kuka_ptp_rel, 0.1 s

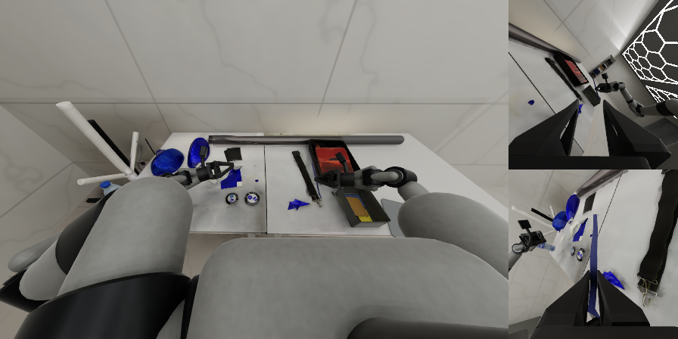R joints 15 57 17 -121 77 57 -26, 464 -215 168, 43 75 -50, 35 -65 -68, 11. L joints 1 61 -10 -106 82 27 -58, 490 159 227, 34 -94 7, -62 -16 77, 39. Torso joints 626. Base. Camera 64 60 648, 69 0 -72, 0 -100 0

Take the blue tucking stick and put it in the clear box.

R: PTP_REL {A1 1.12, A2 1.06, A3 2.29, A4 -0.21, A5 0.67, A6 1.42, A7 2.05}
R: GRIP(0.4)
L: GRIP(40.2)
